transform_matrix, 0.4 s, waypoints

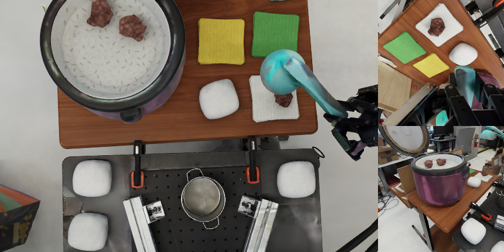R 403 -224 259, 25 40 -88, -81 58 3, 25. Camera 328 50 1003, 7 -2 -100, 0 -100 2
matrix: -0.525 -0.814 0.247 0.403 -0.711 0.580 0.397 -0.224 -0.467 0.033 -0.884 0.259; gripper: 0.025

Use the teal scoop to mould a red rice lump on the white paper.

matrix: -0.795 -0.566 0.219 0.392 -0.531 0.824 0.199 -0.050 -0.293 0.042 -0.955 0.273; gripper: 0.000
